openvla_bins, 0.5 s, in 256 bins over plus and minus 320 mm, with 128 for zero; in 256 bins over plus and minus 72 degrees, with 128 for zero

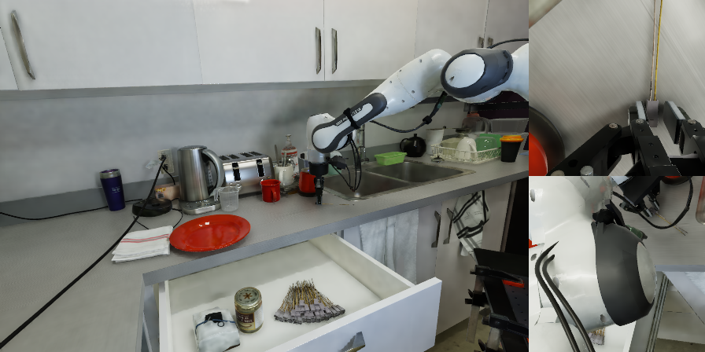R 224 101 1036, 7 97 24, -23 25 -94, 24. Camera 383, -7 -97 -24

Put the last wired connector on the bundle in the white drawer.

128 125 127 128 128 128 0
